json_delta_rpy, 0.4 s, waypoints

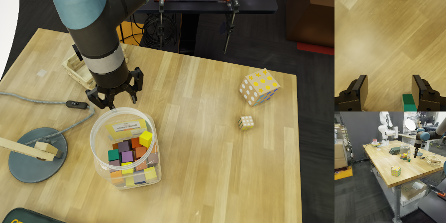R 591 -225 71, 7 5 -100, -50 87 1, 45. Camera 865 -112 557, -45 0 -89, 1 100 0

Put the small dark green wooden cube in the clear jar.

{"arm": {"position": {"x": 23.3, "y": 50.2, "z": 4.7}, "rotation": {"roll": 5.7, "pitch": -9.6, "yaw": -2.6}}}
